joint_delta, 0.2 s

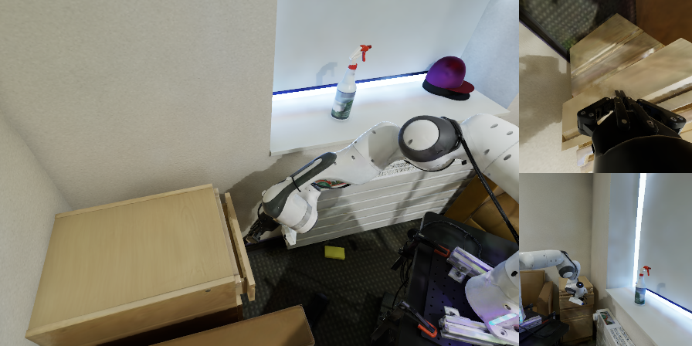R joints -31 84 42 -88 33 185 -78, 713 81 -124, 47 45 -76, -30 89 34, 8. Camera 387 560 822, 35 -61 -71, -86 -51 1

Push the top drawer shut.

R554508475549507467528499
